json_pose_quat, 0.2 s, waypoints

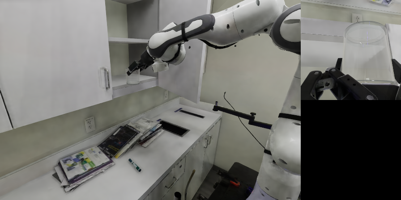R 706 67 625, 73 20 -65, -24 97 2, 81. Camera 28 595 760, 67 -66 -33, -70 -71 0
{"arm": {"position": [0.706, 0.067, 0.625], "rotation": [0.413, -0.107, 0.902, 0.061], "gripper": 0.081}}

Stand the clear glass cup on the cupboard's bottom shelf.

{"arm": {"position": [0.707, 0.064, 0.631], "rotation": [0.412, -0.113, 0.902, 0.053], "gripper": 0.041}}
